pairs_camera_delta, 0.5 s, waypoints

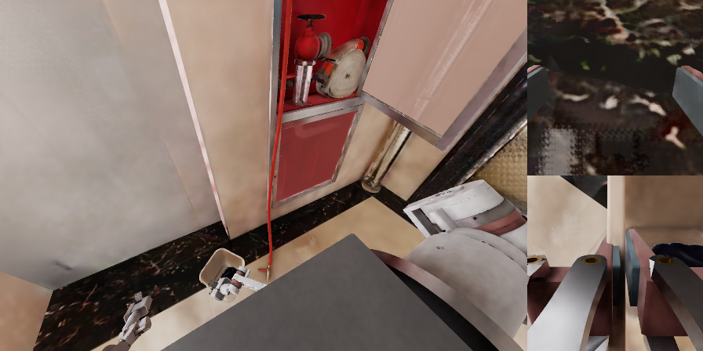R -269 596 890, -48 47 74, 43 -61 67, 4. L -636 635 925, -36 8 93, 88 -29 37, 78. Base. Head -29 41. Camera 1220, 0 -75 -66

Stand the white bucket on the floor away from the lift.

R: position x=-1 y=+1 z=+0 rotation rx=-0.3 ry=+0.2 rz=+0.3 grip=+39 | L: position x=+0 y=+0 z=+0 rotation rx=+0.0 ry=+0.0 rz=+0.1 | base forward=+0 left=+0 turn_left=+0.0 | head pan=+0.1 tilt=+0.1
